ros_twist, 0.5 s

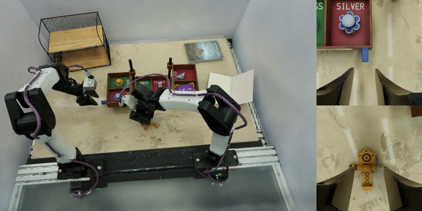R 216 13 54, 12 46 -88, 96 -27 -1, 53. L 307 235 112, -1 -77 -63, -100 0 2, 38. Camera -166 -35 902, 47 -3 -88, -8 -100 -1

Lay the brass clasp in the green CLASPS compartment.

right_twist: {linear: {x: -0.001, y: 0.011, z: -0.034}, angular: {x: 0.00, y: 0.00, z: 0.01}}
right_gripper: {position: 0.054}
left_twist: {linear: {x: 0.000, y: 0.000, z: 0.000}, angular: {x: 0.00, y: 0.00, z: 0.00}}
left_gripper: {position: 0.038}
